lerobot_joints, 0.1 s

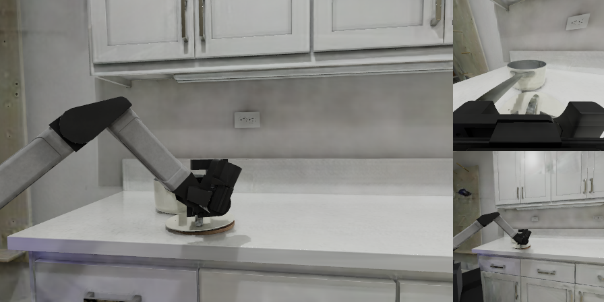R joints -12 141 92 23 -80 -23, 547 51 55, 36 93 -8, 93 -36 -3, 47. Camera 77 -652 270, 63 78 -6, 78 -63 -1
{"j1.pos": -12.1, "j2.pos": 140.6, "j3.pos": 92.3, "j4.pos": 22.8, "j5.pos": -80.0, "j6.pos": -23.3, "grip.pos": 64}

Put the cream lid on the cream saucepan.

{"j1.pos": -11.3, "j2.pos": 142.6, "j3.pos": 93.2, "j4.pos": 26.2, "j5.pos": -79.7, "j6.pos": -21.9, "grip.pos": 63}
